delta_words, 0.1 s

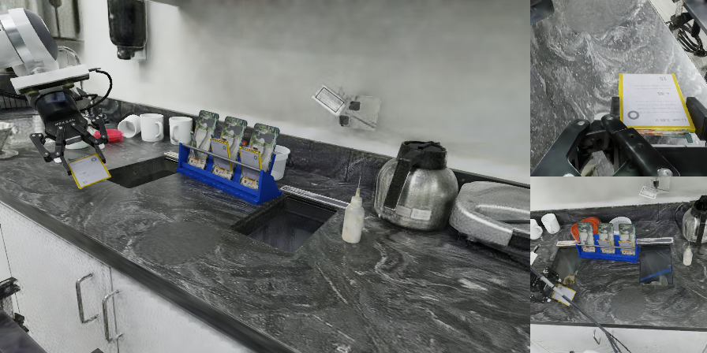R -357 243 667, 56 68 -46, -77 23 -59, 64. Camera 324, 2 34 94, 100 -7 0

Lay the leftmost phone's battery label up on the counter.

R left 8 down 15 near 9 tipnear 10 ccw 8 tipright 4 close 40
